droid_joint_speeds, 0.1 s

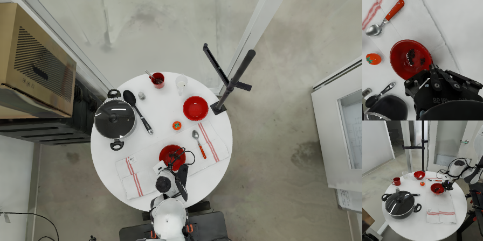R joints -7 26 -6 -145 -37 181 -46, 458 -55 75, 15 -7 -99, -94 31 -16, 3. Camera 470 -126 1424, 20 -3 -98, -16 -99 0

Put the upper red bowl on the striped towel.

[0.03, 0.00, -0.05, 0.00, -0.11, 0.03, 0.10, 0.70]
